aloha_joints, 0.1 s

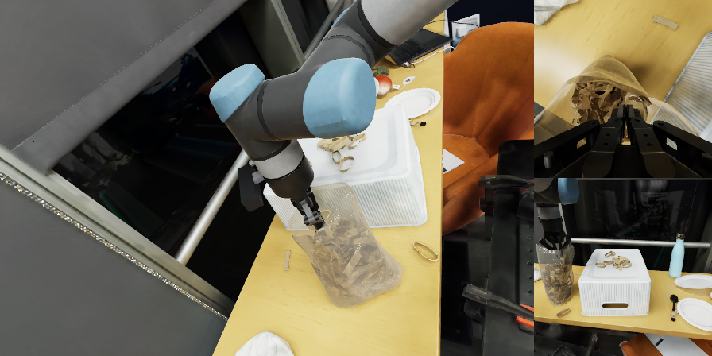R joints -177 -72 99 -116 -90 -42, 574 161 201, 0 0 -100, 70 -71 0, 3. Camera 303 371 583, 69 -44 -57, -72 -51 -48
[-3.095, -1.265, 1.721, -2.033, -1.570, -0.735, 0.04]

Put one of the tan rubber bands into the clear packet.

[-3.094, -1.252, 1.736, -2.049, -1.570, -0.735, 0.00]
